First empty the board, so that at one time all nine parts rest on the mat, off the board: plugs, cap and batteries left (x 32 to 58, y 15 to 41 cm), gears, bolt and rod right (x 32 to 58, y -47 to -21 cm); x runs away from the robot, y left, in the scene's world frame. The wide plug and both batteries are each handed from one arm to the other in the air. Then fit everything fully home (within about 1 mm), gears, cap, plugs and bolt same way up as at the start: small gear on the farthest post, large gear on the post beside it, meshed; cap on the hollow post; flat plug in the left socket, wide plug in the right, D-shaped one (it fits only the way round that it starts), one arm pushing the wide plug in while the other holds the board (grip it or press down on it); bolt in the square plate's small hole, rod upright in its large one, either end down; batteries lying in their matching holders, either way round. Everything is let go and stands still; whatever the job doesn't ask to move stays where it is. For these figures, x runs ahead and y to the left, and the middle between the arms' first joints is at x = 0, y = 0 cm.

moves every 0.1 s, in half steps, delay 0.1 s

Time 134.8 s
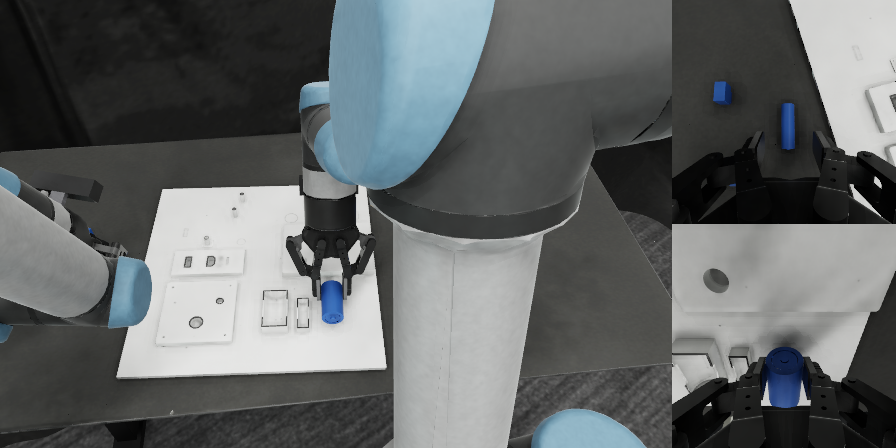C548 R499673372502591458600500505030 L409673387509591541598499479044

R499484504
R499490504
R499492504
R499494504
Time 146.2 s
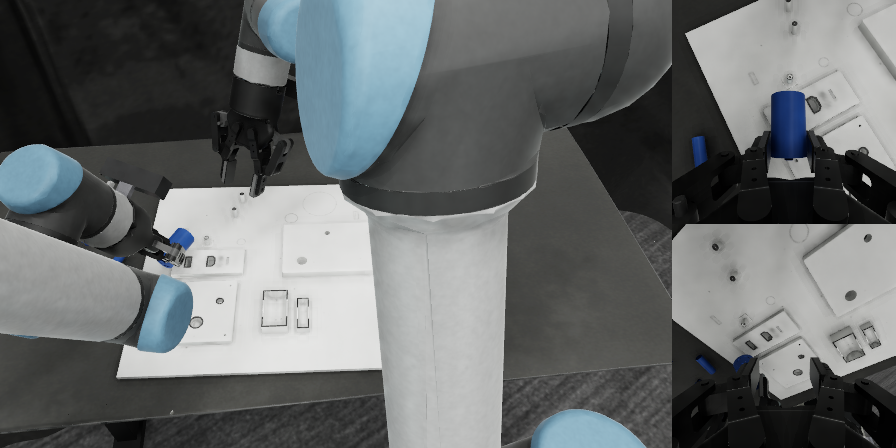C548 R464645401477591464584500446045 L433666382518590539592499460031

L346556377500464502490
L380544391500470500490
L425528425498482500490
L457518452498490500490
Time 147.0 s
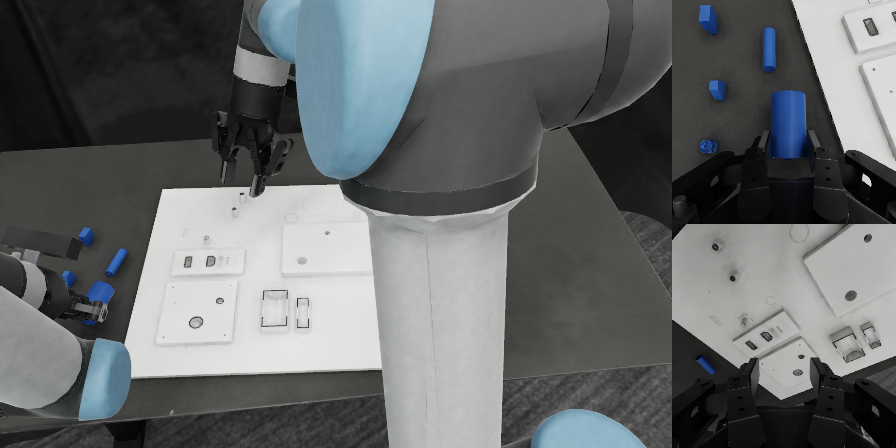C548 R464645401477591464584500446045 L409674363510590542598500478031

L501504494
L501504496
hold
hold
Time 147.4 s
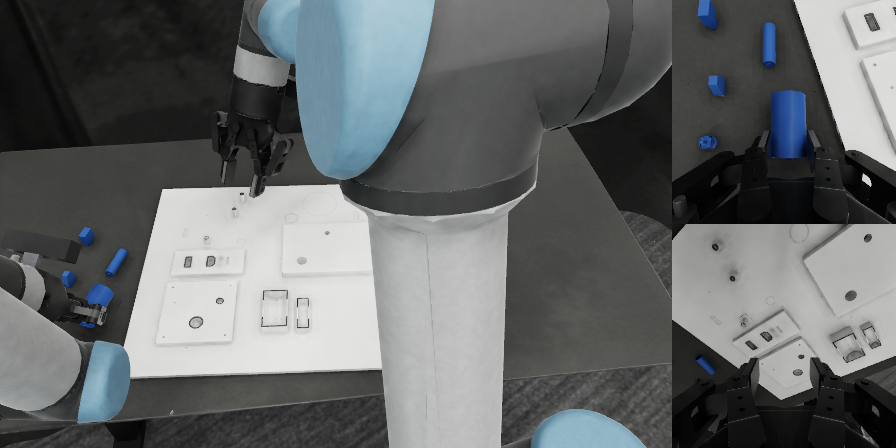C548 R464645401477591464584500446045 L408675362510590542598499478031

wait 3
L500504502
L500512502
L500514502
L500518500
L500516500
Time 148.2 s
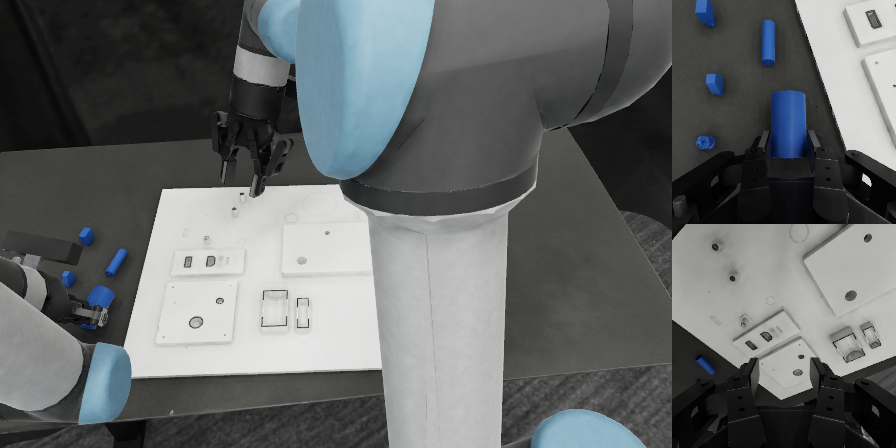C548 R464645401477591464584500446045 L408676363510590542598499478031

L500512500
L500510500
L500506500
L500504500
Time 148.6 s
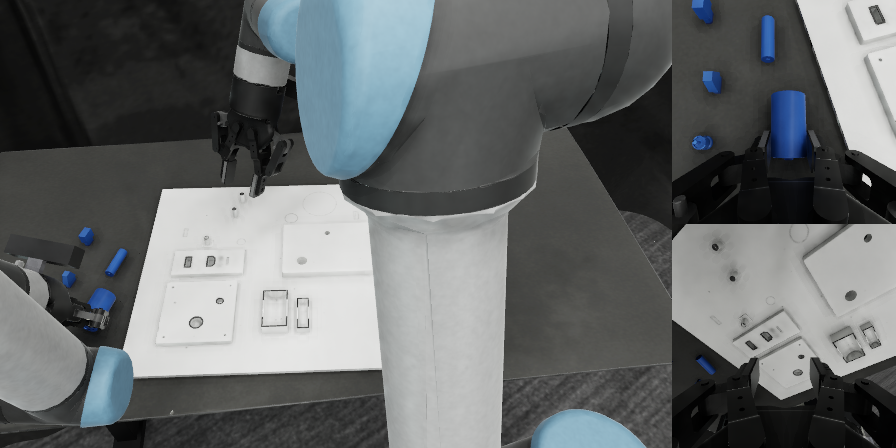C548 R464645401477591464584500446045 L408678363510590542598499478031

hold
L500504498
L500504498
L501504496498500502514
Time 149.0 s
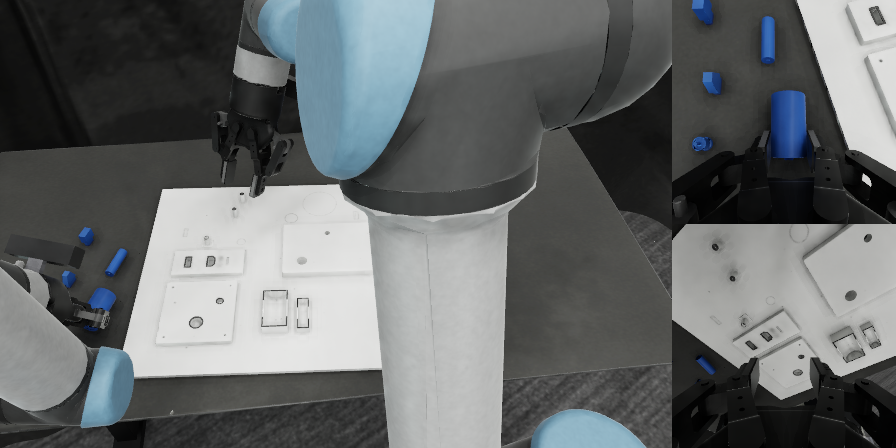C548 R464645401477591464584500446045 L408678363510590542598499478031

L501504496498500502513
L501504496496500501513
L501502496498500500513
L500502498498500500508
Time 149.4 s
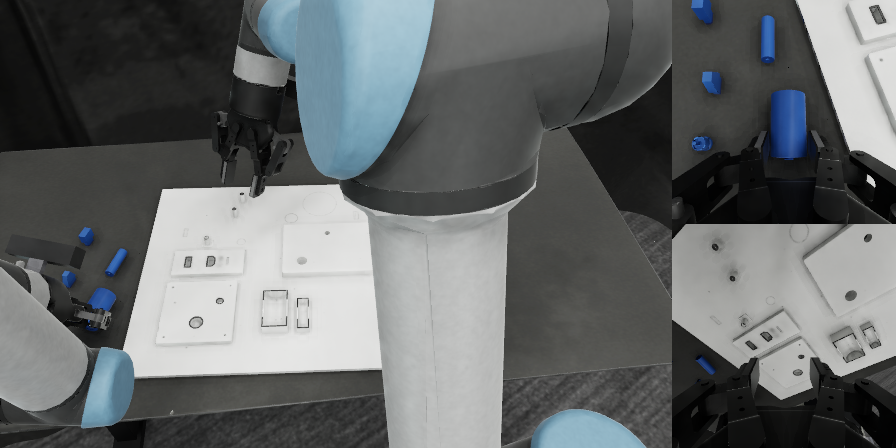C548 R464646401477591464584500446045 L408678363510590542598500478040

hold
hold
hold
hold
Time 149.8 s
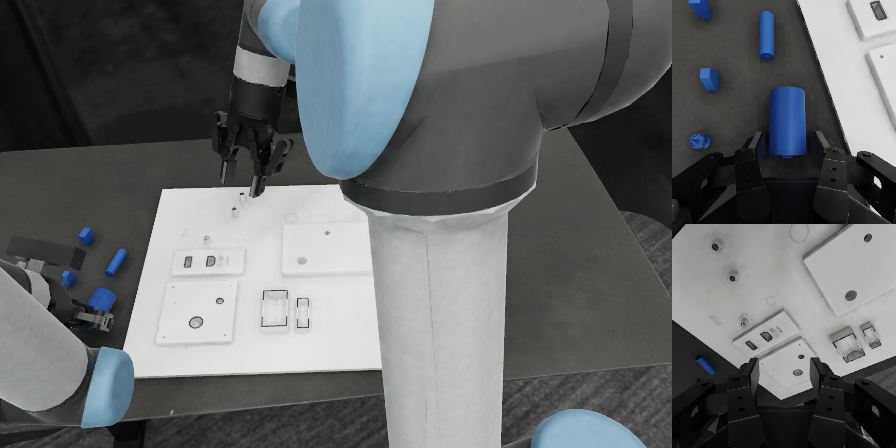C548 R464646401477591464584500446045 L409679362510591541598499478044

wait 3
L500486502
L498476500
L498464500
L498458500
L500464500
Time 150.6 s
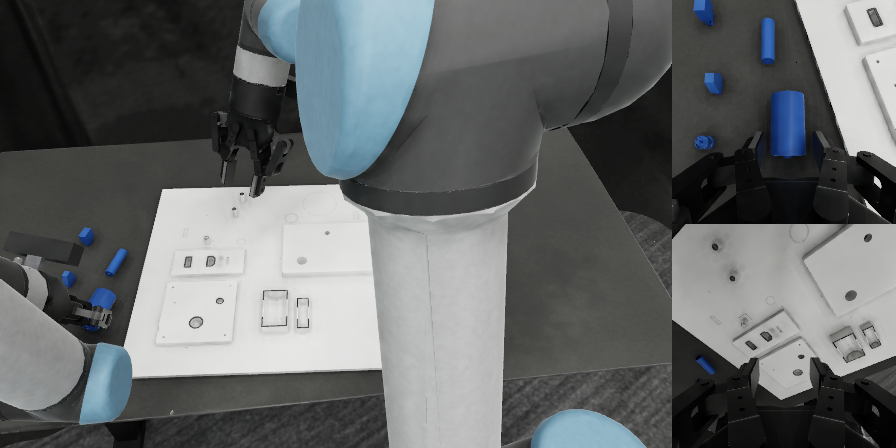C548 R464646401477591464584500446045 L408676363510591541598499478044

L500462500
L500462500
L500458498
L500454498
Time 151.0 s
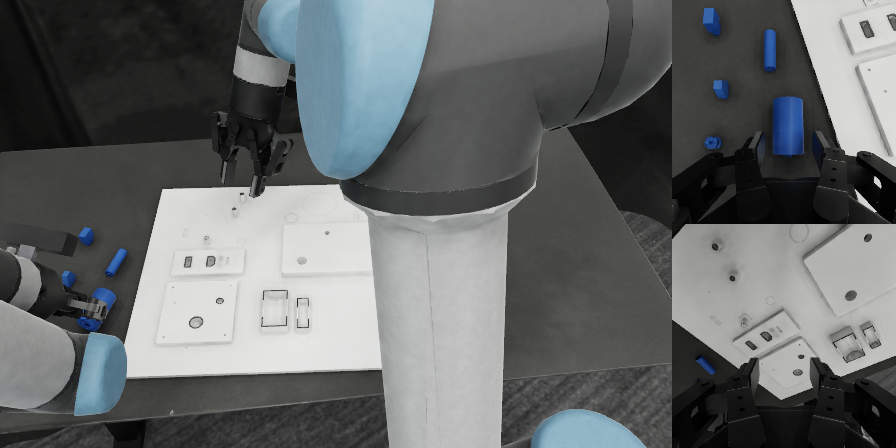C548 R464646401477591464584500446045 L408671363510591541598499478044

L500464498
L500474500
L500486500
L500492500
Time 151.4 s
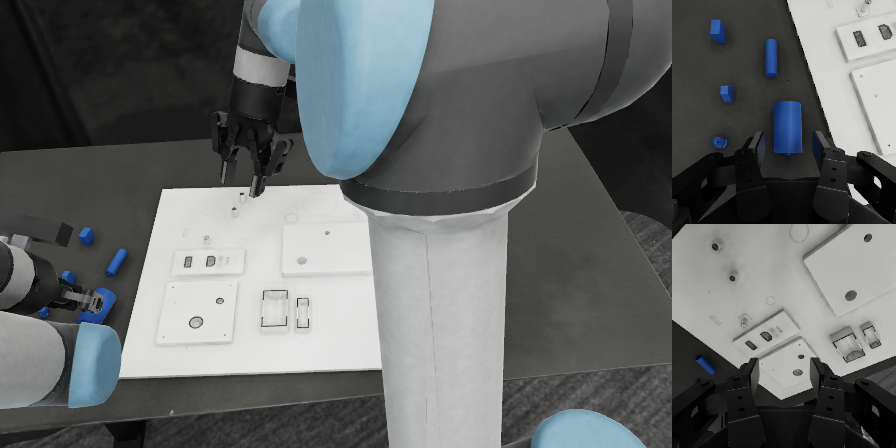C548 R464646401477591464584500446045 L408667362510591541598499478044

hold
hold
hold
hold
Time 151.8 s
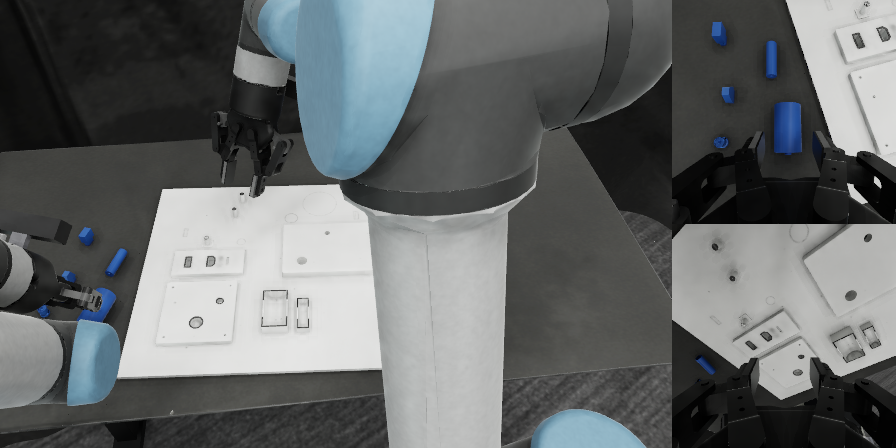C548 R464646401477591464584500446045 L408666362510591541598499478044

hold
R511504506504498501500
R542520525510494502500
R589542551520488501500
R645566579531482499500
R701586596539474496500
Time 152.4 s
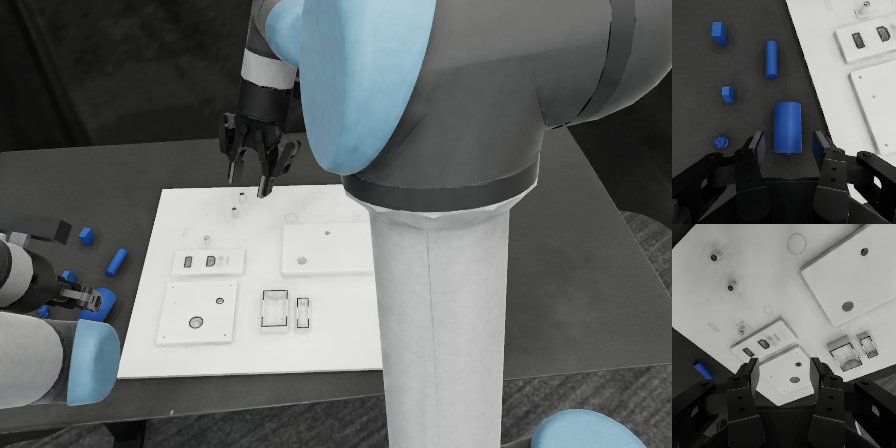C548 R468648404478592467585502448045 L408666362510591541598499478044

R747598602546468491500
R704576579538474492500
R726576570538472488500
R738574554537472482500
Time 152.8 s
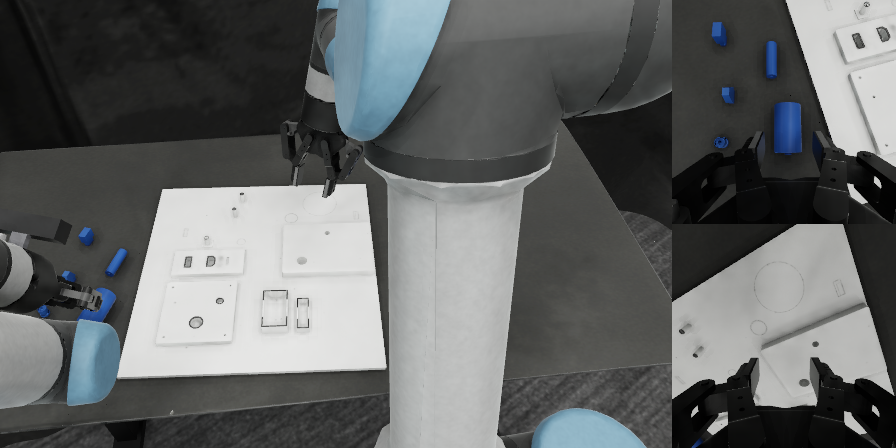C548 R493659415483596480591508459045 L408666363510591541598499478044

R692556540529478485500
R704556528528476480500
R698550517526478480500
R689544507522480479500
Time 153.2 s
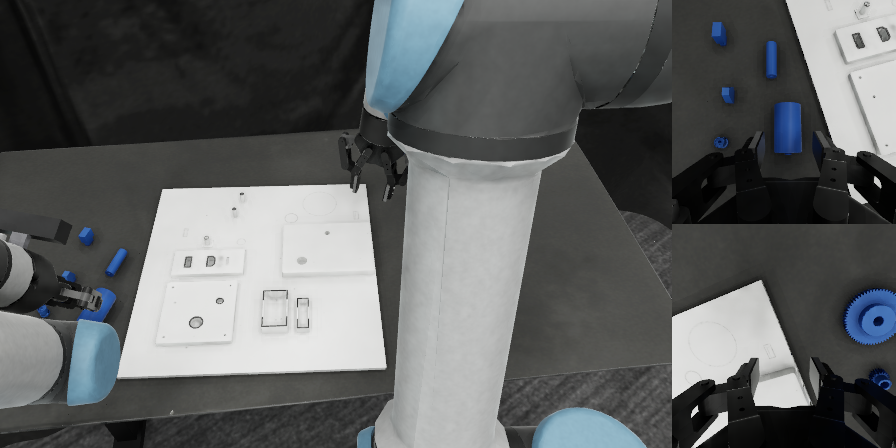C548 R518668420490599492595507470045 L408666363510591541598499478044

R656532502517484481500
R608520498512488486500
R565508499508492491500
R535502500505496495500
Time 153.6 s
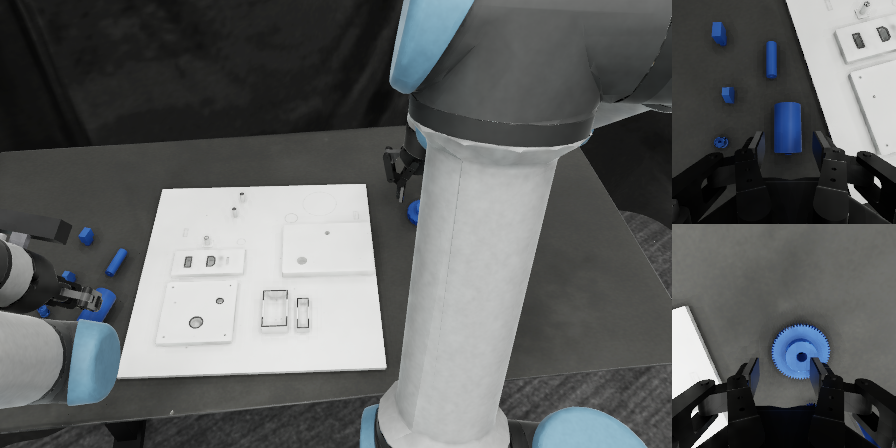C548 R537672421498600499597501477045 L408666363510591541598499478044

R518498501
R510496502
R506496501
R504496501
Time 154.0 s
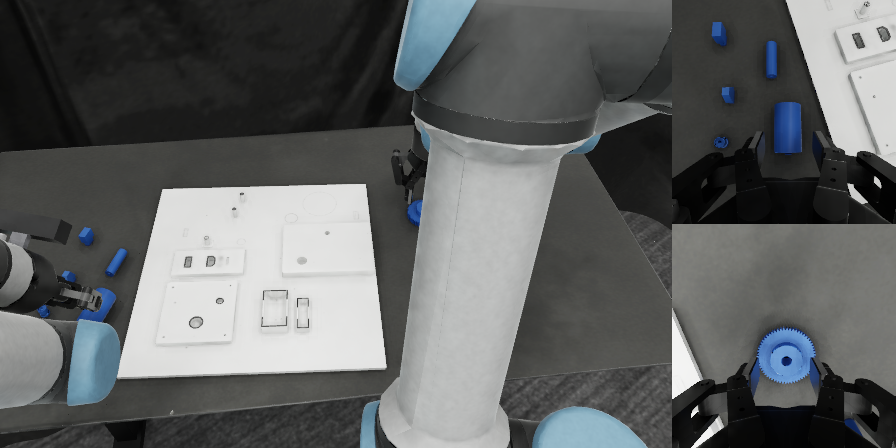C548 R540673421500600500598500478045 L408666363510591541598499478044

R502496500
hold
hold
hold
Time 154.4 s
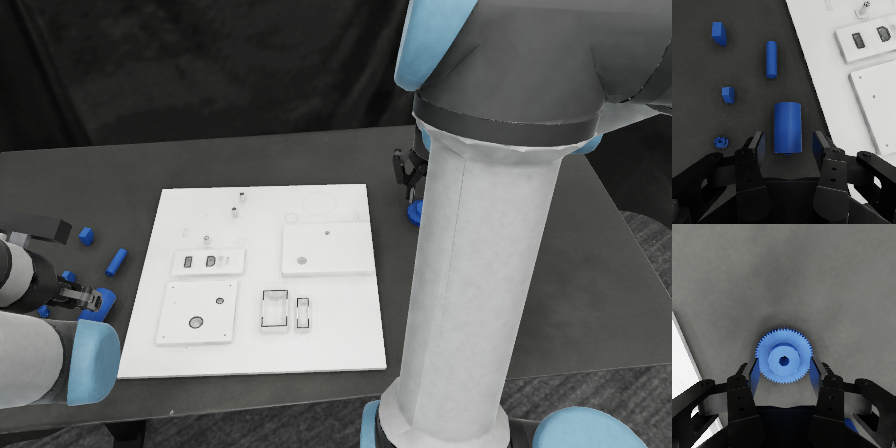C548 R540672421500600500598500478045 L408666363510591541598499478044

hold
R500512500
R500530500
R500538500
R500536500
R498528498
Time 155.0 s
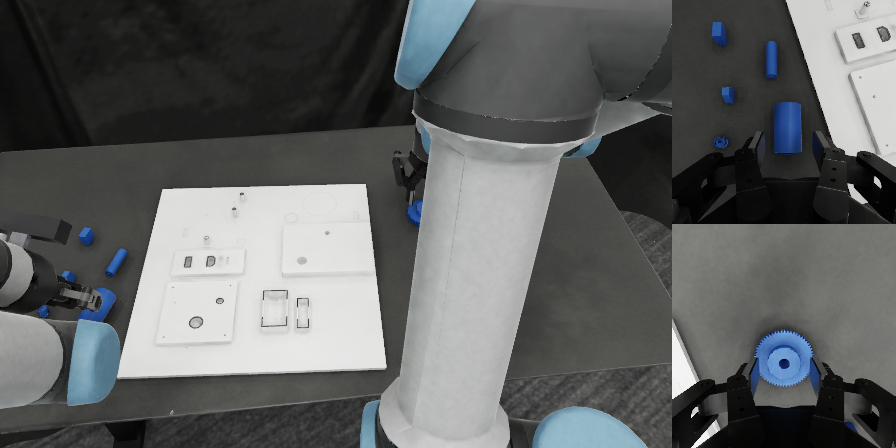C548 R540674421500600501598500478045 L408666363510591541598499478044

R498518498
R498512498
R498508498
R500506498
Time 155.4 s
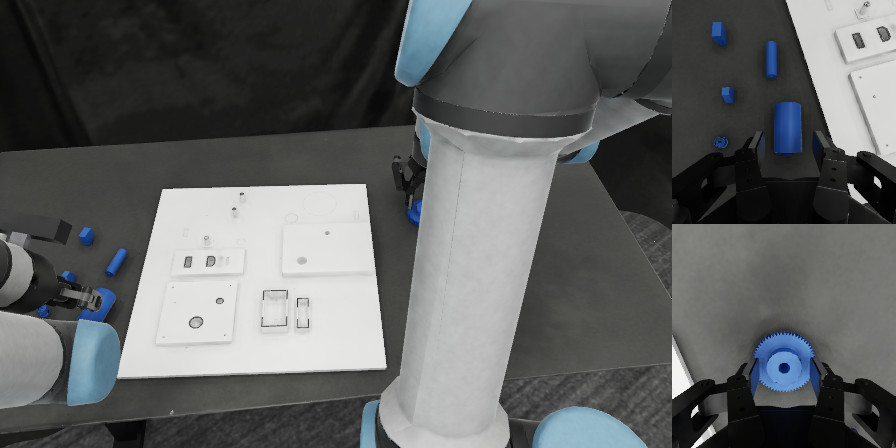C548 R540676421500600501598500478045 L408666363510591541598499478044

R500506498
R500504500
hold
hold
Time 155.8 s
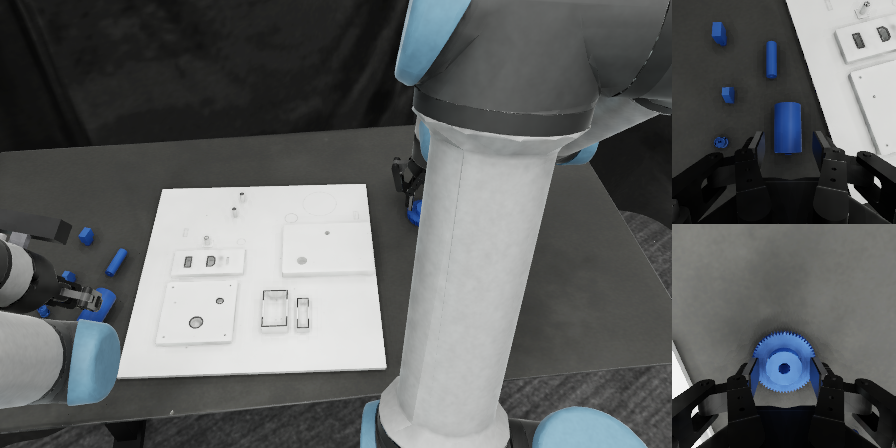C548 R540677421500600500598500478045 L408666363510591541598499478044

hold
hold
hold
R500498500500500500488
R500500500500500500488
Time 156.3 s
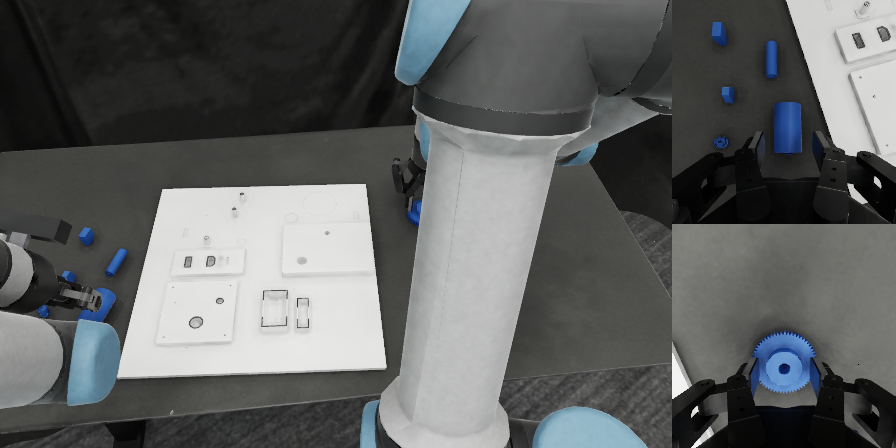C548 R540677421500600500598500478045 L408666363510591541598499478044

R500500500500500500460
R500500500500500500460
R500500500500500500460
R500500500500500500466
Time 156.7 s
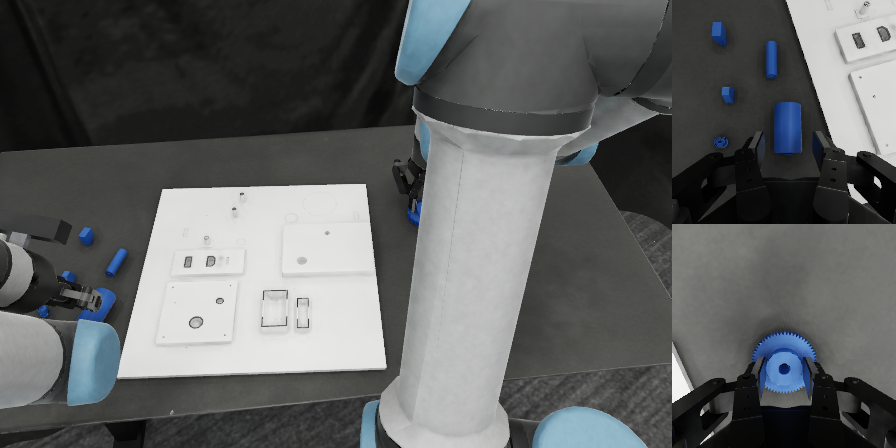C548 R540677421500600500598500478032 L408666363510591541598499478044

R500500500500500500469
R500500500500500500469
R500500500500500500469
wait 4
R500488500
R500476500
R500472500
R500476500
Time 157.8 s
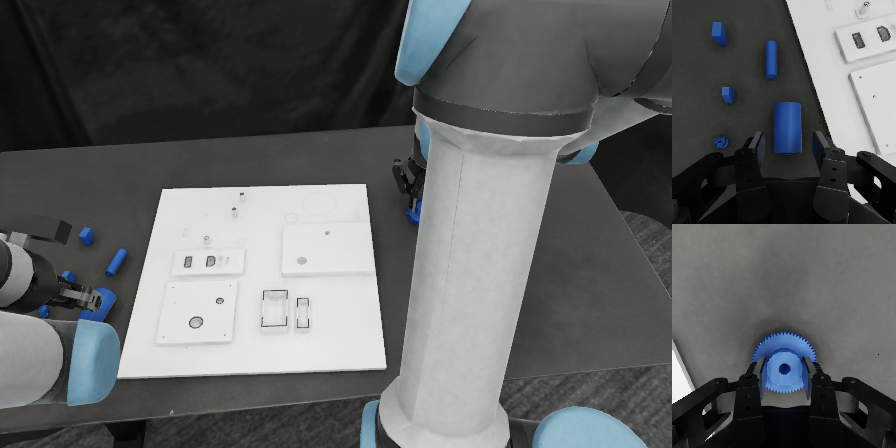C548 R540676421500600500598500478031 L408666363510591541598499478044

R500482500
R500488500
R500492500
R500494502
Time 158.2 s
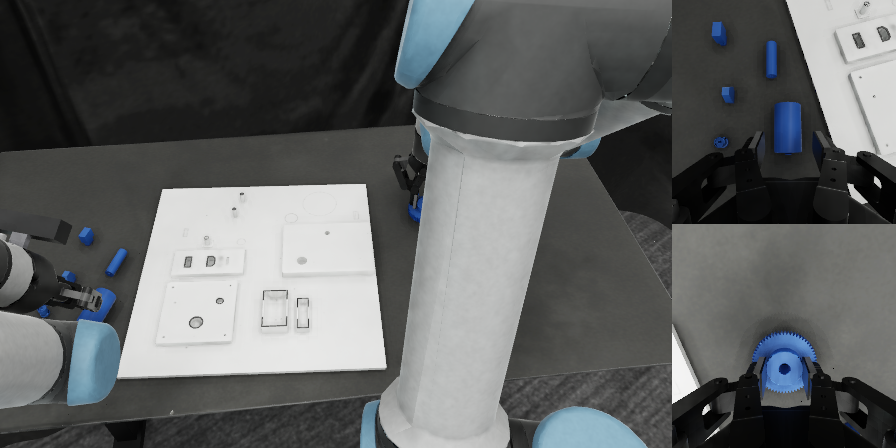C548 R540674420500600500598500478031 L408666363510591541598499478044

R500496502
hold
hold
hold
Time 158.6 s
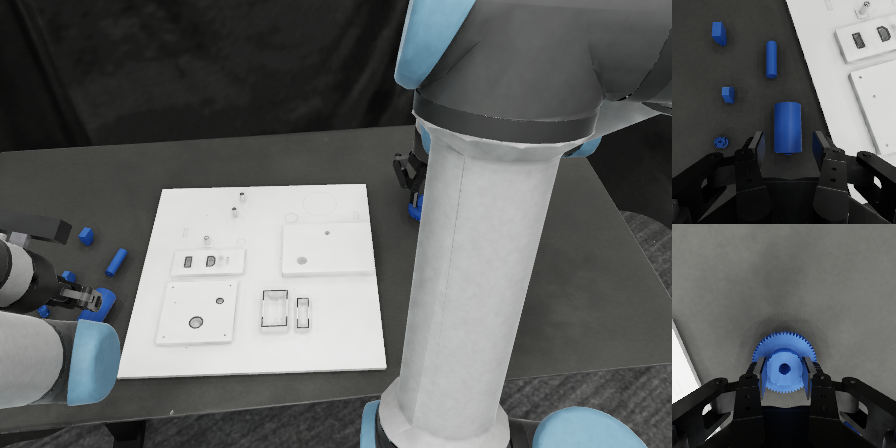C548 R540674421500600500598500478031 L408666363510591541598499478044

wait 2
R479500505
R424494520504500501490
R340488534510500502490
R244480539514500502490
R274484531512500502490
R212480515515500505490
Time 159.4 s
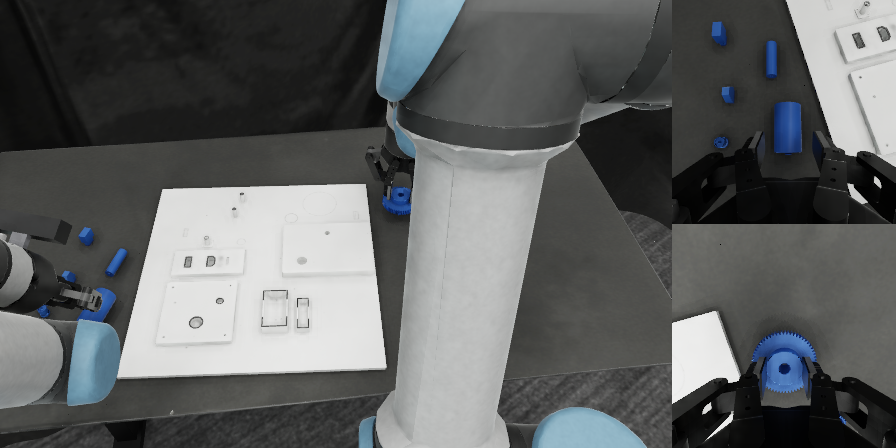C548 R525672424500600504598501478031 L408666362510591541598499478044

R280488504512500504490
R227484483513500506490
R291490479509500506490
R251486459509498508490
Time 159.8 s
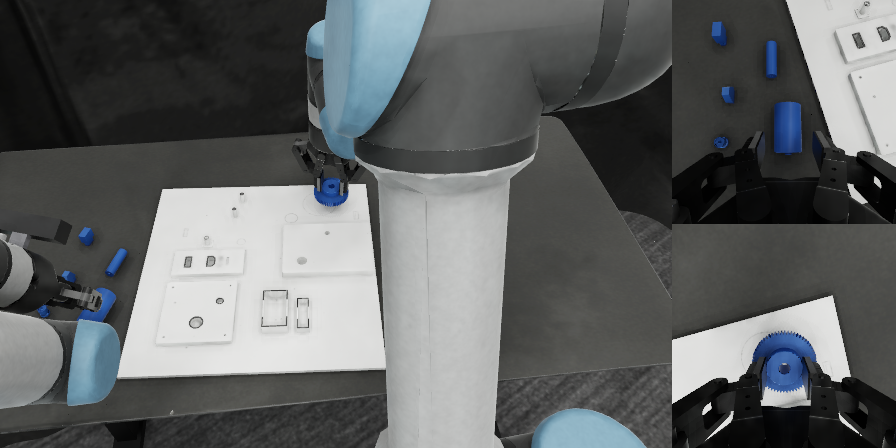C548 R494669426498600509598504478031 L408666362510591541598499478044

R246486442509498510490
R297490450507498507490
R334492452505500507490
R394498466
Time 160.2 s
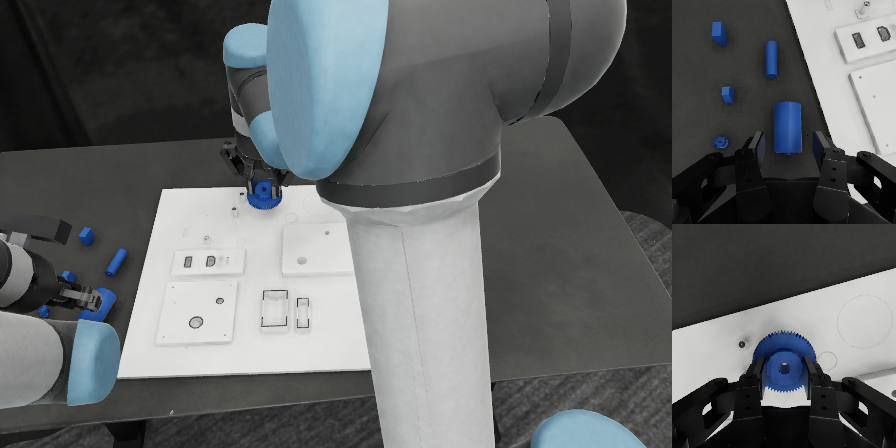C548 R466667421494599513597508479031 L408666362510591541598499478044

R437500477
R466504486
R483504493
R492506497
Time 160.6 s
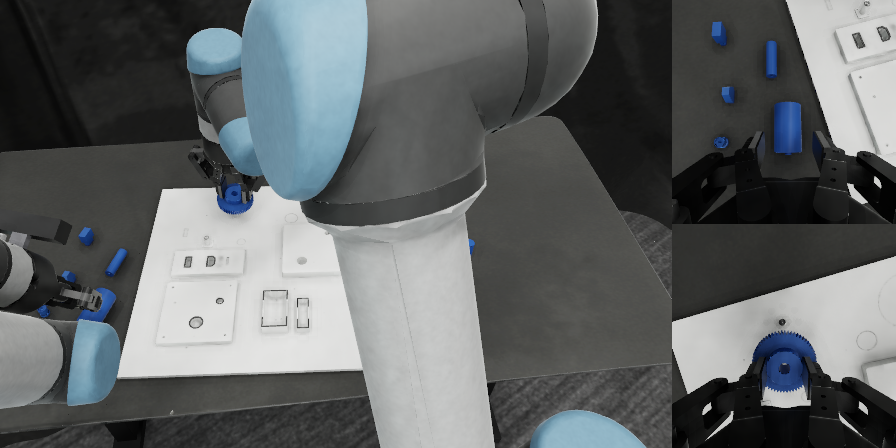C548 R456666418493599514597510479031 L408666362510591541598499478044

R496506497
R498506498
R500504500
hold
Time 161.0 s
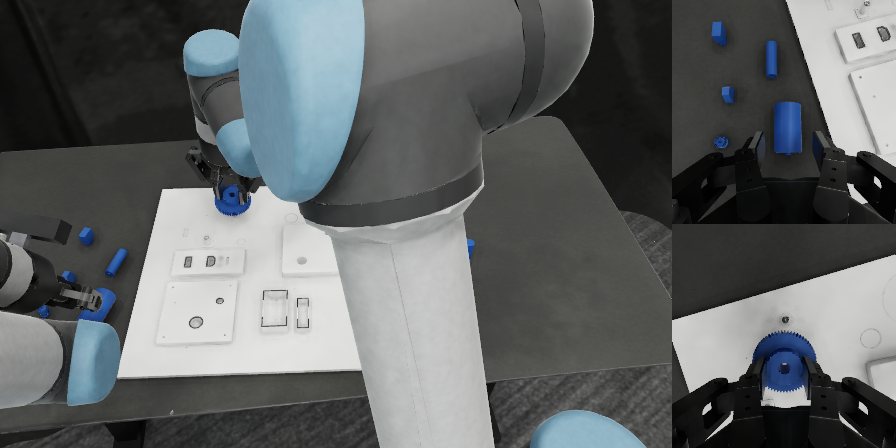C548 R456667417493599514597510479031 L408666362510591541598499478044

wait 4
R500504500
R500508500
R500510498
R500512498
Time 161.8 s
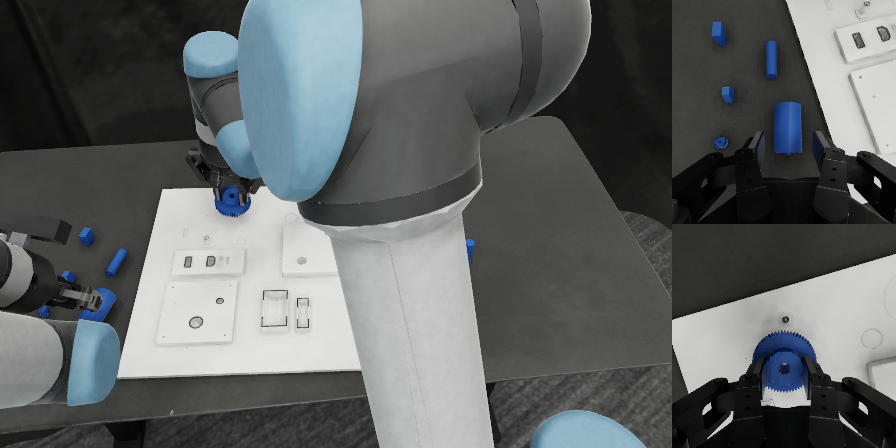C548 R455667417493599514597510479031 L408666362510591541598499478044

R502514498
R503516496
R503514496
R503514496
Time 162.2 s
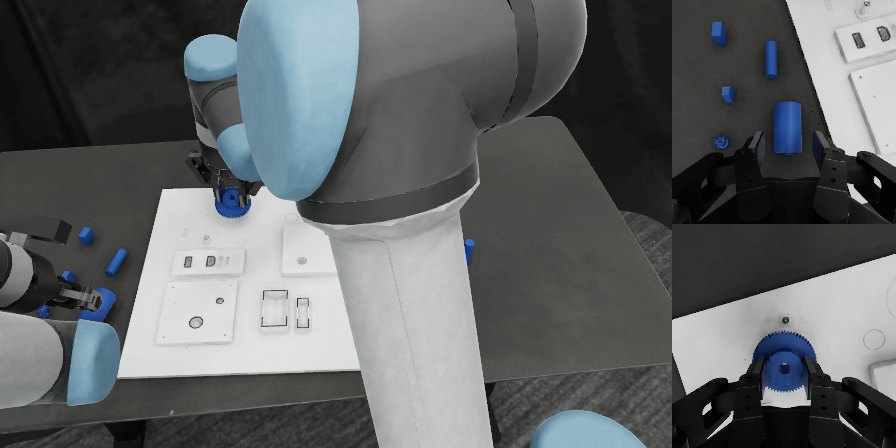C548 R455668417493599514597510479031 L408666362510591541598499478044

R503512496
R502512498
R500510498
R500510498
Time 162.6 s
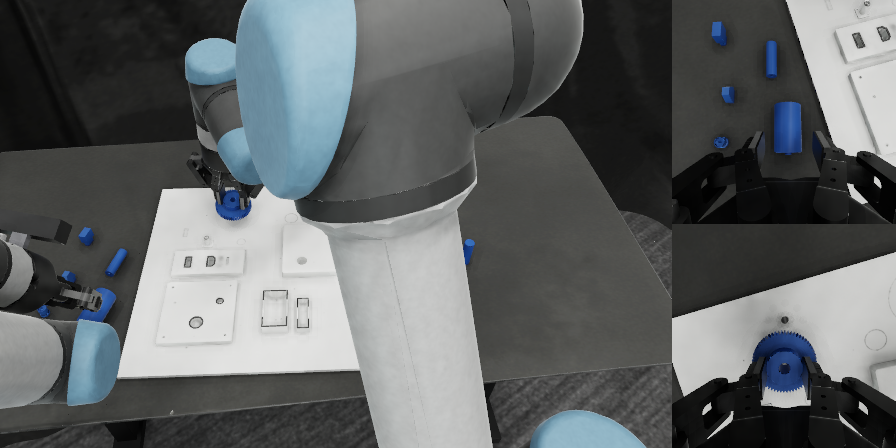C548 R455670417493599514597510479031 L408666362510591541598499478044

R502510498
R502510498
R503510496
R503510496
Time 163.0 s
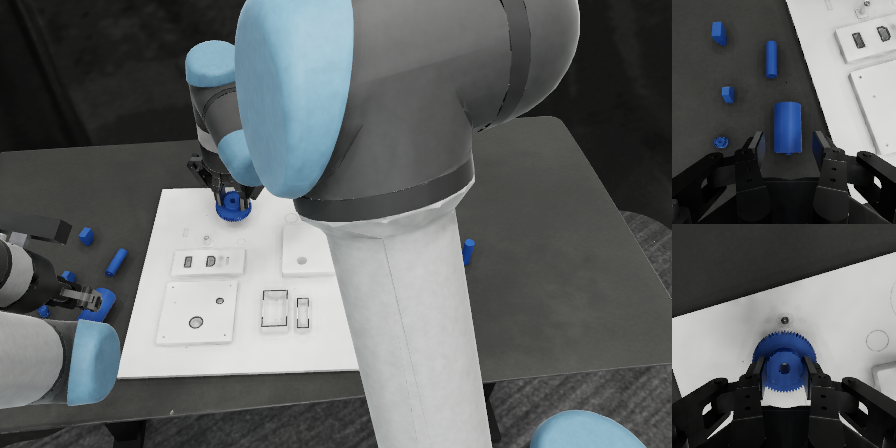C548 R455670417493599514597510479031 L408666362510591541598499478044

R502510498
R500510498
R500508500
R500508500
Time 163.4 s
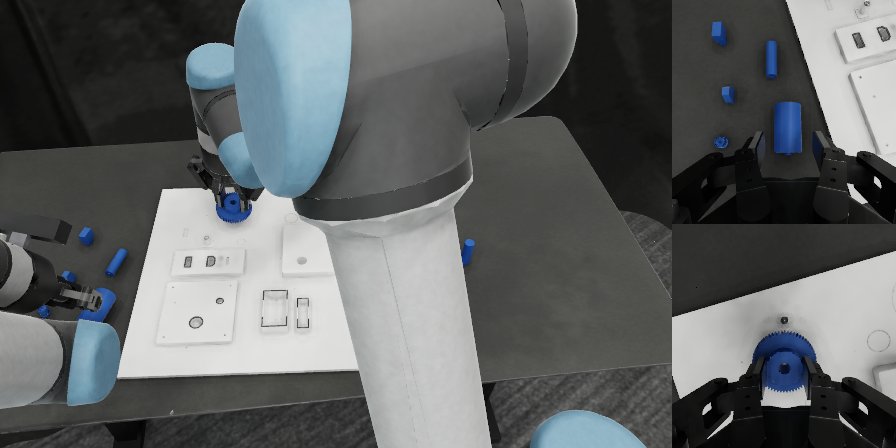C548 R455671417493599514597510479031 L408666362510591541598499478044

R500506500
R500506502
R500504502
R500504502
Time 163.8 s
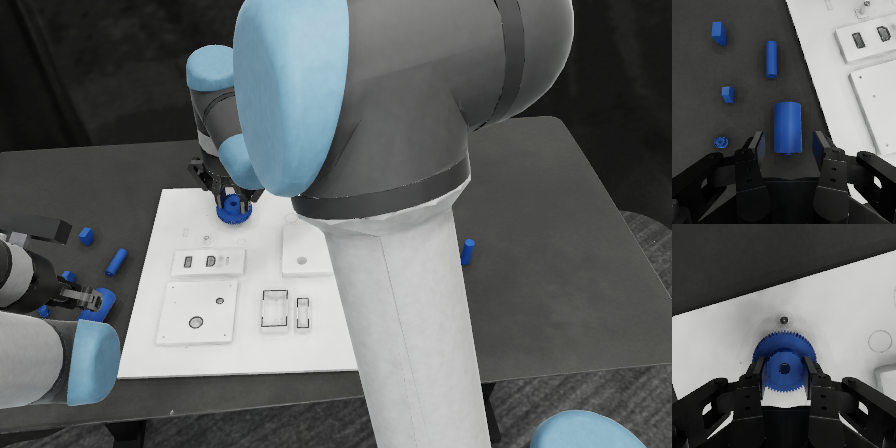C548 R455672417493599514597510479031 L408666362510591541598499478044

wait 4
R500502500496500497490
R500502502491500494490
R500502502485500491490
R500502502481500491490
R498504502479500490490
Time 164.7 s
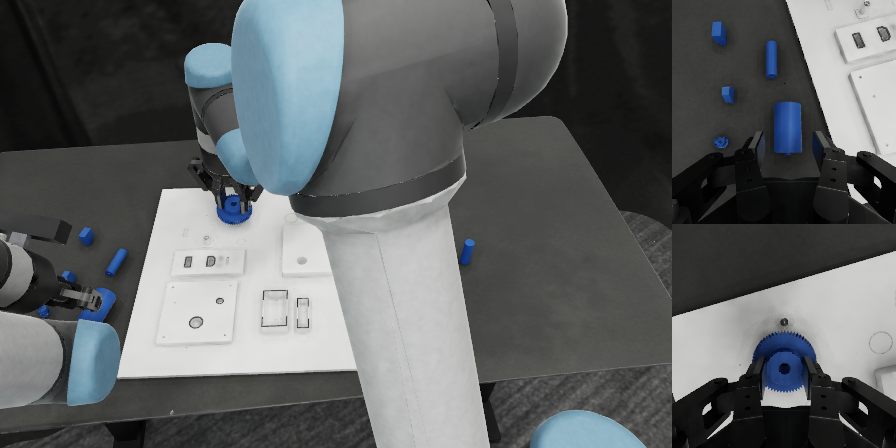C548 R455673418495599511597508478031 L408666362510591541598499478044

R498504502478500488490
R498506500483500491490
R500510500489500494490
R500512498492500497490
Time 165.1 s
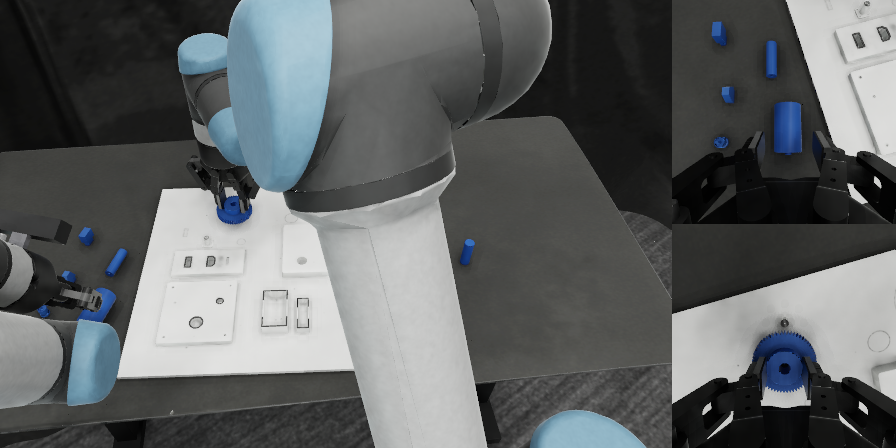C548 R455673418499600503598502478031 L408666362510591541598499478044

R500516498
R500514498
R500514498
R500510498
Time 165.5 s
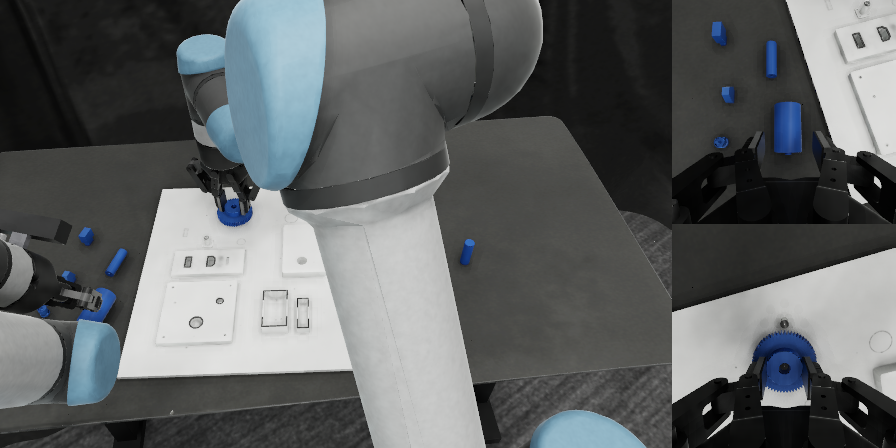C548 R455675418500600500598500478031 L408666362510591541598499478044

R500508500
R500506500
hold
R500502498500500500515
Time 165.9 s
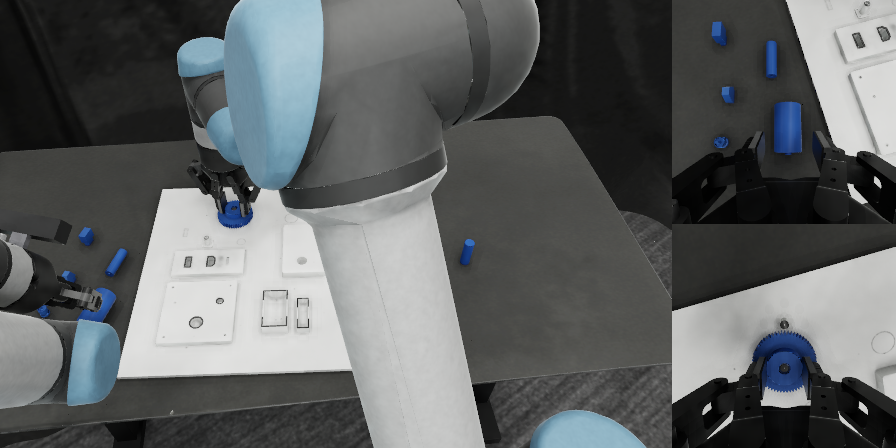C548 R455676418500600500598500478031 L408666362510591541598499478044

R500502498500500500515
R500502498500500500515
R500502498500500500515
R500502498500500500515
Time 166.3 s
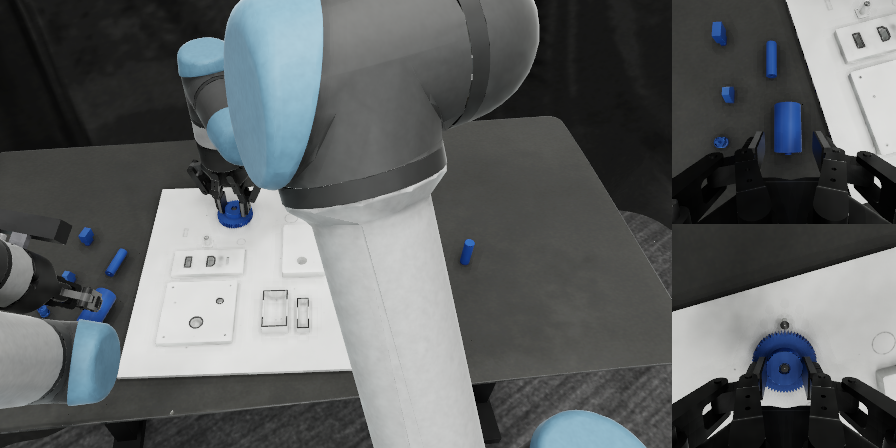C548 R455676418500600500598500478037 L408666362510591541598499478044

hold
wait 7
R500486500
R500474500
R500462500
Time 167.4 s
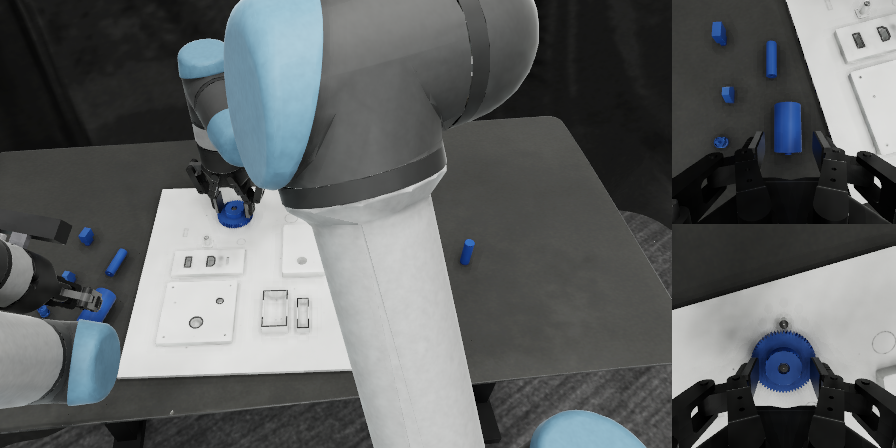C548 R455676418500600500598500478046 L408666362510591541598499478044

R500460502
R498468502
R498476502
R497484504
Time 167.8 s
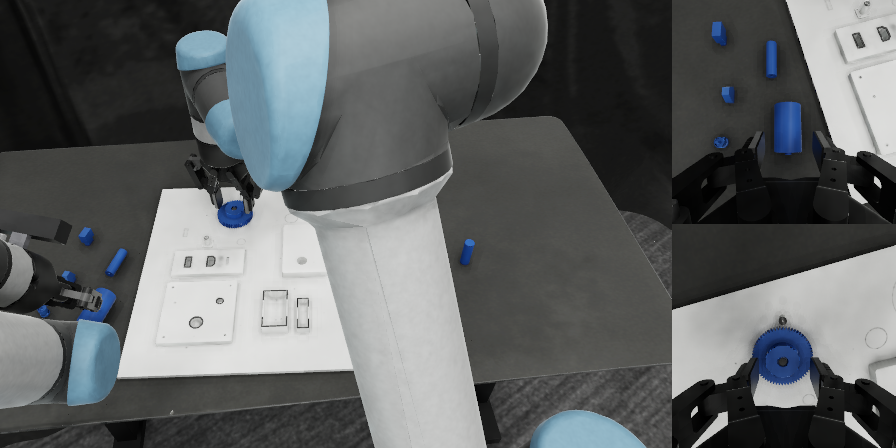C548 R455673418500600500598500478046 L408666362510591541598499478044

R497488504
R497490504
R498490502
R500492502
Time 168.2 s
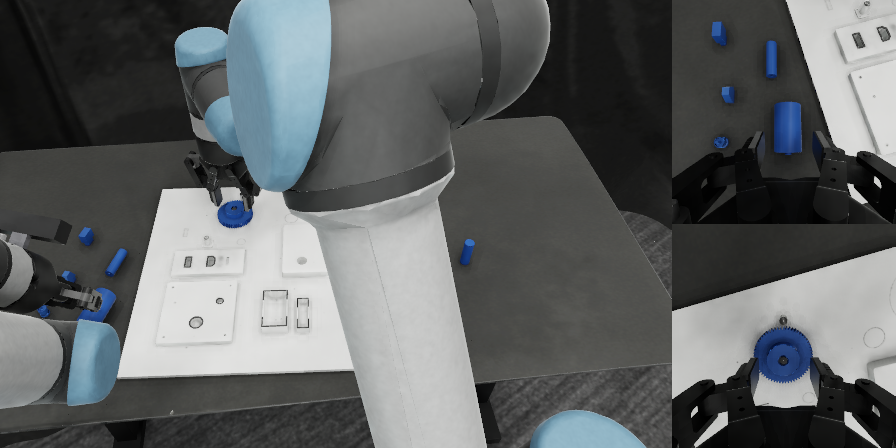C548 R455672418500600500598500478046 L408666362510591541598499478044

R500496500
hold
hold
hold
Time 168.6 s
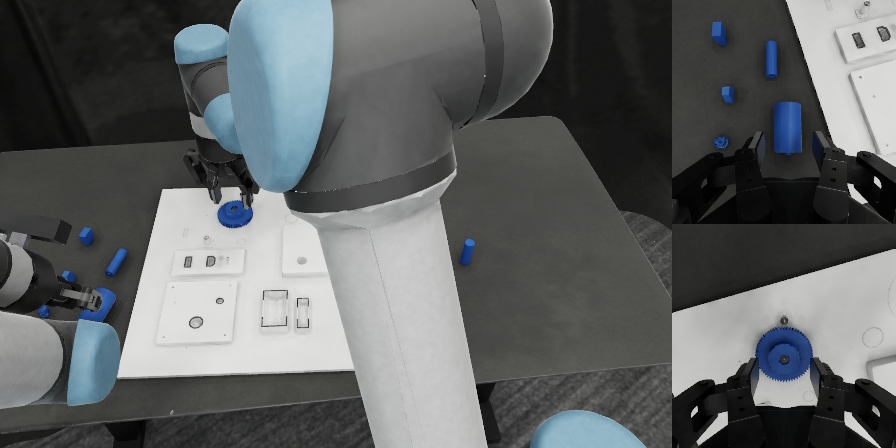C548 R455671418500600500598500478046 L408666362510591541598499478044

hold
R524502504
R583500512
R669498518
R762496511
R730496506
R780498484
